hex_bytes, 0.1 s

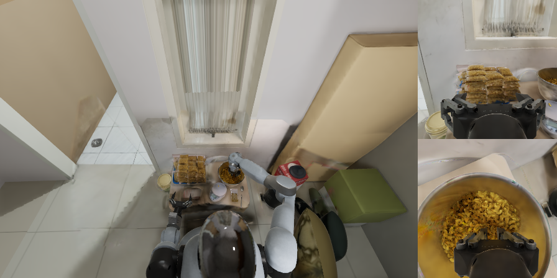R 178 1265 667, 5 99 11, 92 0 -39, 20. L -189 1128 477, 11 29 95, 99 2 -12, 102. Camera 1312, -1 77 64, 100 2 0

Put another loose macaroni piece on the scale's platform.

800800800800800800FB4800800800800800800000
